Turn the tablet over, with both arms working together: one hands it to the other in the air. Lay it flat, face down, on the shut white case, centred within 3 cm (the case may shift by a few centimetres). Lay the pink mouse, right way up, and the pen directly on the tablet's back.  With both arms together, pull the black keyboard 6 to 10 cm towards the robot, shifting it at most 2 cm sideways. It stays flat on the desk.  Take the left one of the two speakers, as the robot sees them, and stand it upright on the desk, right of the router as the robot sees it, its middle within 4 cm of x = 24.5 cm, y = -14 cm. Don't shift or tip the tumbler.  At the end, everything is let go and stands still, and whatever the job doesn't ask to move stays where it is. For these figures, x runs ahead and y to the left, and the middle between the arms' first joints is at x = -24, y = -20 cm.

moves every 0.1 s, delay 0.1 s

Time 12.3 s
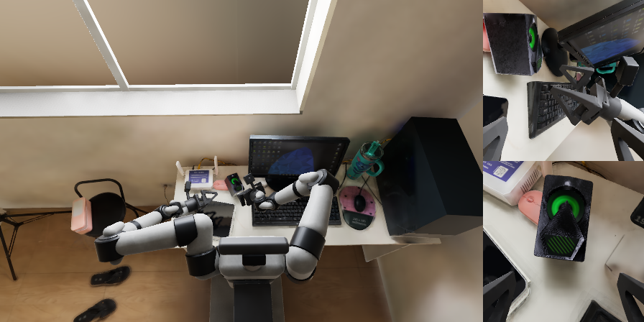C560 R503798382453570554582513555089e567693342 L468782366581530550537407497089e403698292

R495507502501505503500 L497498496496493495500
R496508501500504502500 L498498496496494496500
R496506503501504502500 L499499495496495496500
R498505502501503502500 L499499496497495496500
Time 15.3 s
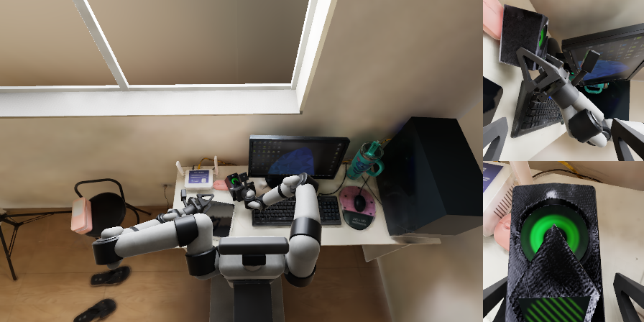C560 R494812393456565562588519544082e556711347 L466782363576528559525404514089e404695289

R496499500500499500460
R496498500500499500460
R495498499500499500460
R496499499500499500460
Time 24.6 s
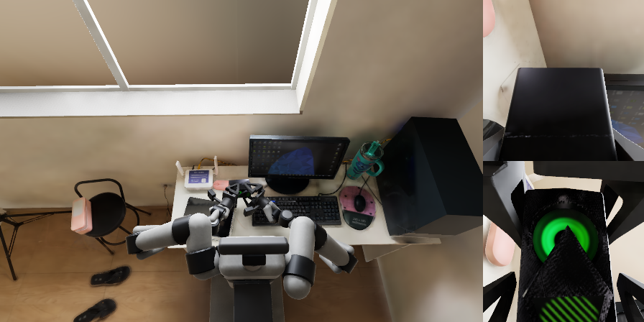C560 R502788380422506563513404526088e599760293 L495789381541534585511406533061e409736303

R515505486 L500502498
R520506479 L500502498
R525503480497501498490 L499501500500502503490
R524503481495501497490 L499501501501503504490
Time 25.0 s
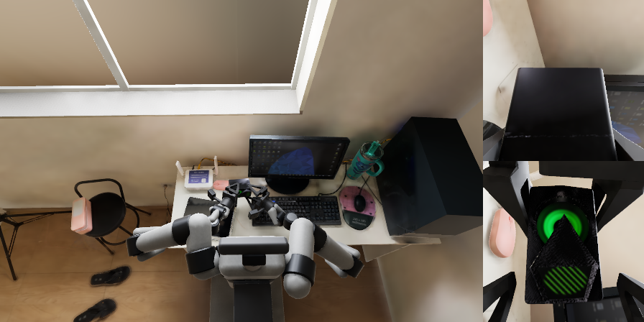C560 R508787375422507563513404526086e603756289 L495789381541535584511406533061e409737302

R521505485491502493482 L496500504503505509490
R518506489488503490488e519465502 L494502506505507513490
R513505491485503489482e517456514 L493501508506508515490
R511507491483503488488 L493500508506509516490
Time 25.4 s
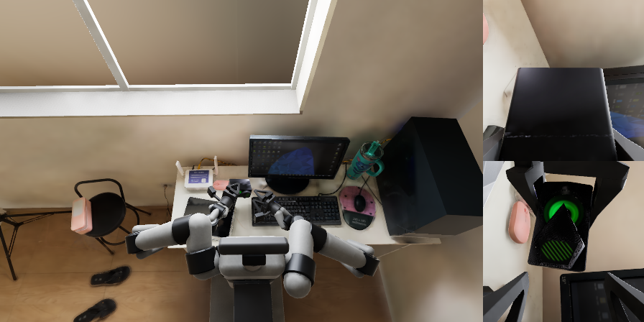C560 R515786370425521563506407537063e611742290 L494789382544537582525407528061e409734304

R512504494484503486482 L493500508506509516490
R514497502487503486488 L492500508507509516490
R514498500486503487482 L492501508507509517490e502481512
R514499498486504487488 L493501509506509517490e503480513
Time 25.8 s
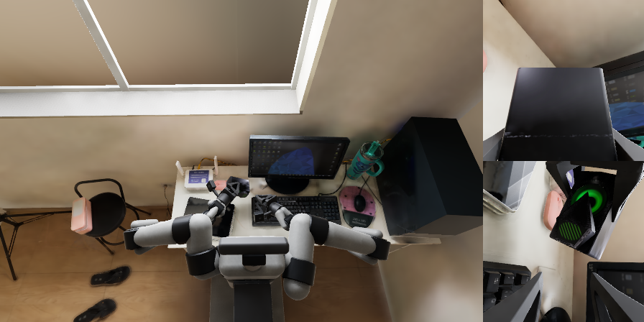C560 R518788366433547558493419558038e614723299 L492789384546540579548414516061e409729307

R513500497486504487494 L496498514507509517490
R511500498486504487500 L498497517509509516490
R508503496485504488500 L499502514507510516490
R506504494485503489500 L498506513506509516490e508490515
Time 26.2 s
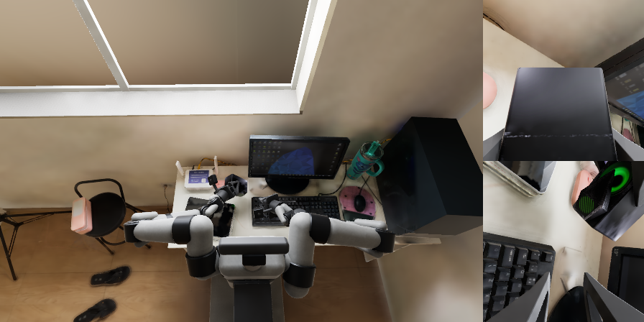C560 R522789364447570548484436575029e612712302 L491790387547545576569427500061e410723312

R505505492485503489500 L499503515507509516490e510489517
R505506491484503488500 L501500517508509516490
R504506492484503488500 L501499519508509515490
R504506491485504489500 L500502517507509516490
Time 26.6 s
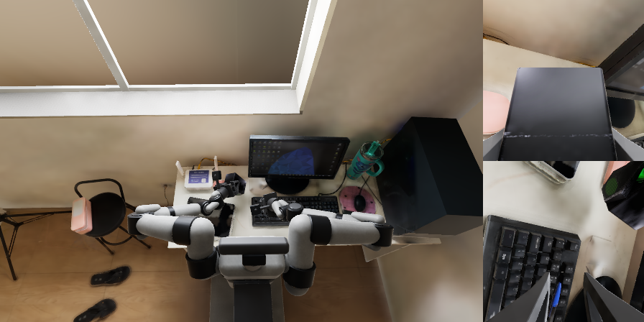C560 R525791361462586533478457587029e610709307 L491793391547550573582445484061e413719317

R503507489484504489500e488493524 L500503519507509516490
R504507489483503489500e485491527 L502503521507509516490e515491519
R506505494485503488500 L505503523507509516490e518491522
R506504495486503488500 L507500527508509516490
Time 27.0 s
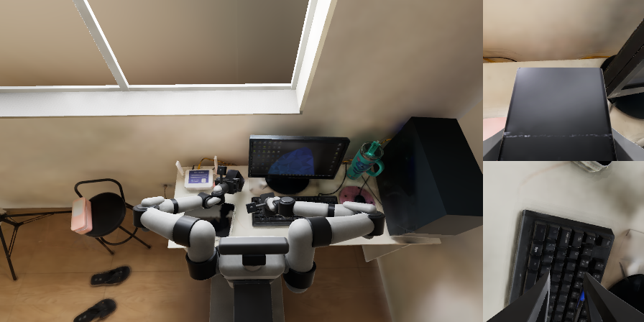C560 R526793356477596514477481596029e605708316 L491797397545555570589467469061e418717324

R504505493486503489500 L509498528508508514490
R504505494489503491500e485494520 L507500524506506512490
R503503497493502494500e488491515 L506499518505505509490
R504502498495502496500 L506500514504504506490
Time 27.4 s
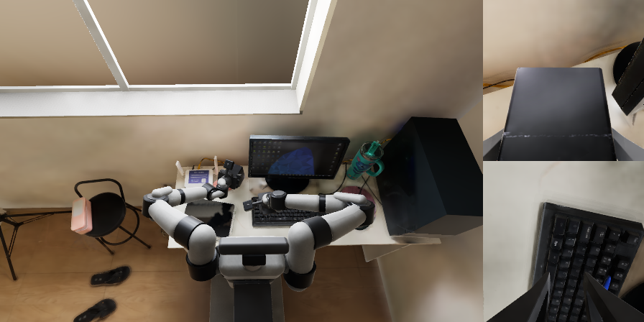C560 R526794354490599498479500598029e600708324 L493798406542558569589487457061e425715331

R504502498497502497500 L504501512503502505490
R505503497497502497500 L503502510502502504490
R505503497497501498500 L504500510503502503490
R505503497497501498500 L502500509502501503490
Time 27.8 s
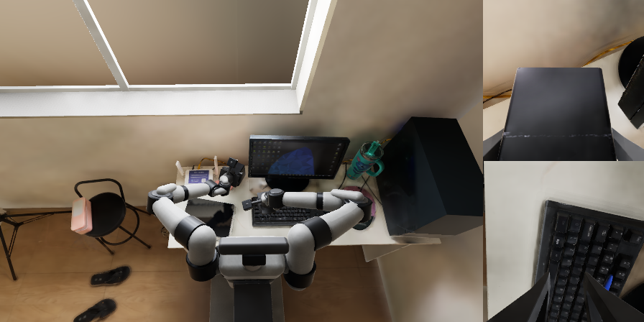C560 R526794354493600495480504598029e598707326 L494799410541559569588494452061e428715334

R504503497498501498500e496492503 L502500506
R503502498e496491503 L502500506502500501490
R503501500 L502501508502501502490e510496506
R502502500 L502501508502501502490e511495507
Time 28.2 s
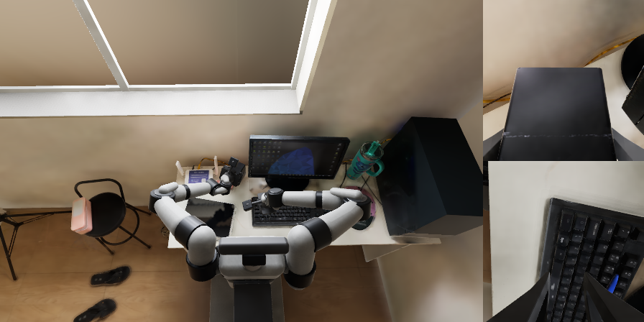C560 R527795353494600493481506598029e597705327 L495800411540560569587498451061e430715335

R502501500 L504497507
R501501500 L505494506
R500501498 L502496505
L501496505
